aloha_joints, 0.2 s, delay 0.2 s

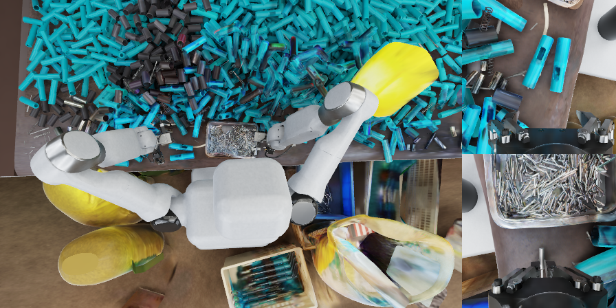R joints -128 -62 46 126 85 -27 10, 253 -195 11, -1 0 -100, 99 -17 -1, 7. L joints 89 57 -17 -135 -71 17 12, 241 310 128, 0 0 -100, -97 -23 0, 87. Camera 59 11 1407, 12 -1 -99, -5 -100 1
[1.562, 1.000, -0.305, -2.355, -1.241, 0.299, 0.216, 0.99, -2.232, -1.083, 0.804, 2.202, 1.488, -0.471, 0.182, 0.08]

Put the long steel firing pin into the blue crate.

[1.562, 1.000, -0.305, -2.355, -1.241, 0.299, 0.216, 1.00, -2.046, -1.120, 0.759, 2.280, 1.534, -0.449, 0.099, 0.00]
